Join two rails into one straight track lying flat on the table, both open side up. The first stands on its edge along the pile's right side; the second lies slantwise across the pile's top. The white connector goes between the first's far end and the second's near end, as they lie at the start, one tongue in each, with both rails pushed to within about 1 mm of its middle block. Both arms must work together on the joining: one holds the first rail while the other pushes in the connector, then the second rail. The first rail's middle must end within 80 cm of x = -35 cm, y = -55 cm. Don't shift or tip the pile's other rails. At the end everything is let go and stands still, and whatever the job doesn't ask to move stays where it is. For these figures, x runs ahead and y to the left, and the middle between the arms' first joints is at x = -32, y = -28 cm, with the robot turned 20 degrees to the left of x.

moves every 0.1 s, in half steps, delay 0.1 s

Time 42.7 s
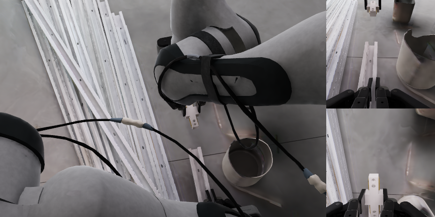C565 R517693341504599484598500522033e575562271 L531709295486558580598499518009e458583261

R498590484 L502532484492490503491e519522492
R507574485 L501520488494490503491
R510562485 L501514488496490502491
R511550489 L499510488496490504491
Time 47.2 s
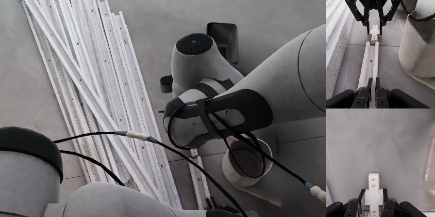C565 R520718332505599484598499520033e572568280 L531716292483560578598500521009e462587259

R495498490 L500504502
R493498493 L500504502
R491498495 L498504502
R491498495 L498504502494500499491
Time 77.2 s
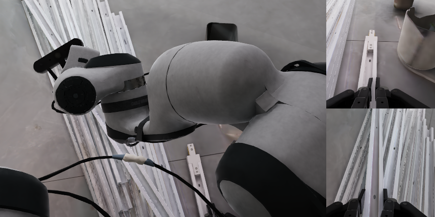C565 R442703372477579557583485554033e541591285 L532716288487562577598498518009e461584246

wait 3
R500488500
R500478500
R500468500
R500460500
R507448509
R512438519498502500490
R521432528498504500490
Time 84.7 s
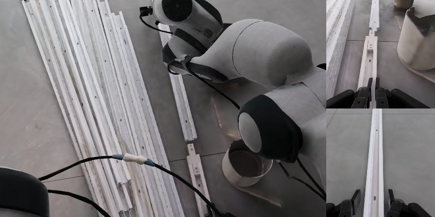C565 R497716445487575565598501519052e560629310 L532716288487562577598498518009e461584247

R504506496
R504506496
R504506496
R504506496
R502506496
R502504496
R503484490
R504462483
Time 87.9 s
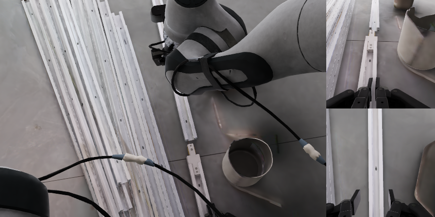C565 R510705383496598519598501518052e574578292 L532716288487562577598498518009e461584247

R519480414481498496500
R523480409479498494500
R523482397475498495500
R520480418481498496500
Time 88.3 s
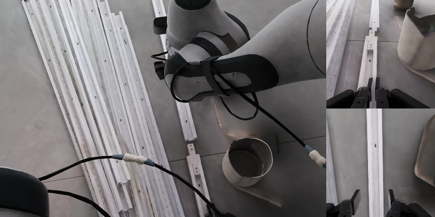C565 R512706371498600508598501518052e575574288 L532716288487562577598498518009e461584247

R519480416481498496500
R521480411479498496500
R522480399477498494500
R518480420481496496500
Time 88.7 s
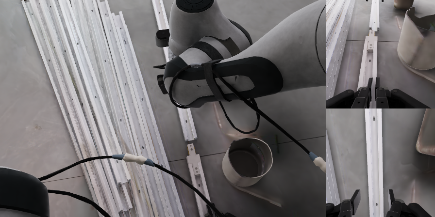C565 R515706359500600498598501518052e576571285 L532716288487562577598498518009e461584247

R518484418483496496500
R519490414482498498500
R516490426486498497500
R516500438490498499500
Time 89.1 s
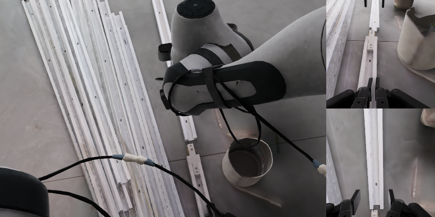C565 R517707347502599489598501518052e577569282 L532716288487562577598498518009e461584247

R513510450494498499500
R508518457
R502522466
R500514478
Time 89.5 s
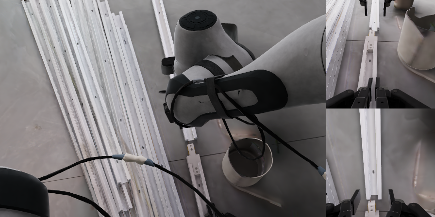C565 R519711339503599485598500518052e577568281 L532716288487562577598498518009e461584247

R497510488
R494508497
R494510503
R492512505
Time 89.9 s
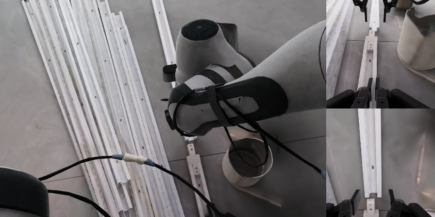C565 R520713336503599484598500519052e577568281 L532716288487562577598498518009e461584247

R493516507
R491518507
R489520507
R489520507
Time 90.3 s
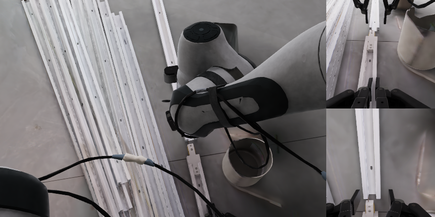C565 R520715336502599484598501518052e577568282 L532716288487562577598498518009e461584247

R489518507
R489516509
R489514509
R489514511
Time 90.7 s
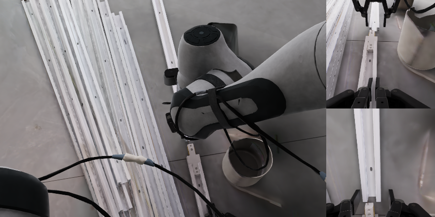C565 R520717336502599484598501518052e577569283 L532716288487562577598498518009e461584247

R489510511
R489508511
R489504511
R489504511
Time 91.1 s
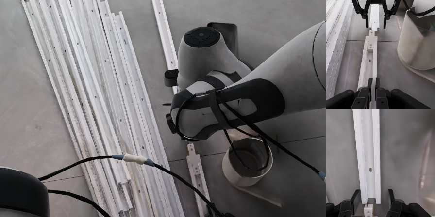C565 R520718336502599484598501519052e577570284 L532716288487562577598498518009e461584247

R489504511
R489502509
R491502509
R493502509
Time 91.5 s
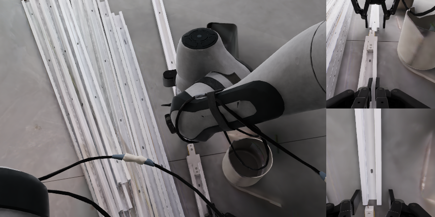C565 R520718336502599485598501519052e577570284 L532716288487562577598498518009e461584247

R497500506
hold
hold
hold
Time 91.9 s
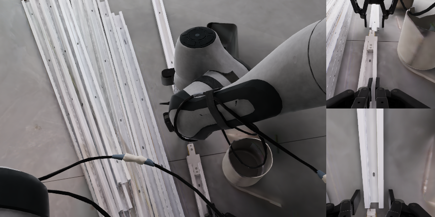C565 R519719338502599485598501519052e576571285 L532716288487562577598498518009e461584247

R502498498
R502498498
R502498498
R502498498
R502498498
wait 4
R500498500500500500460
R500498500500500500460
R500498498500500500460
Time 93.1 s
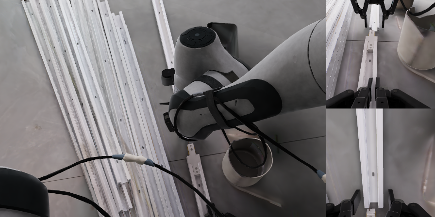C565 R519719337502599485598501519044e576571285 L532716288487562577598498518009e461584247

R500498498500500500464
R500498498500500500467
R500498498500500500467
R500498498500500500467
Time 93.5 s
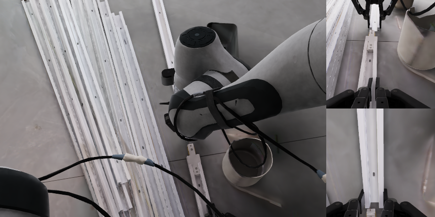C565 R519719337502599485598500519033e576571285 L532716288487562577598498518009e461584247

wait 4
R498496498
R498496496
R493496495
R491496493
R493498491
R495500488
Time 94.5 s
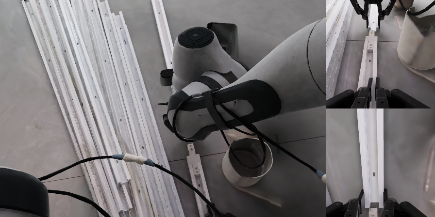C565 R518718337502599485598501518033e576571285 L532716288487562577598498518009e461584247

R499502488
R503504486
R505504487
R505504487
